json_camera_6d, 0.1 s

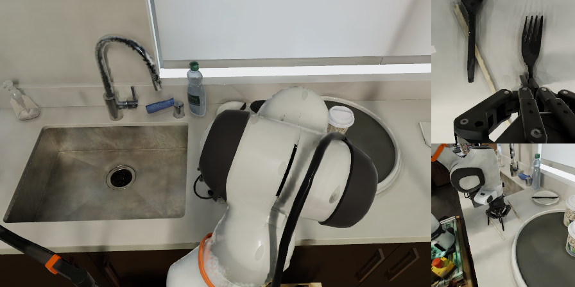R 122 129 1073, 1 64 76, 21 -75 63, 6. Camera 913, 0 -65 -76
{"arm": {"position": [0.122, 0.129, 1.073], "rotation": [-0.977, -0.157, 0.142, 0.212, -0.749, 0.628], "gripper": 0.006}}

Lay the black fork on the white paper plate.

{"arm": {"position": [0.119, 0.116, 1.055], "rotation": [-0.982, -0.143, 0.122, 0.188, -0.747, 0.637], "gripper": 0.000}}
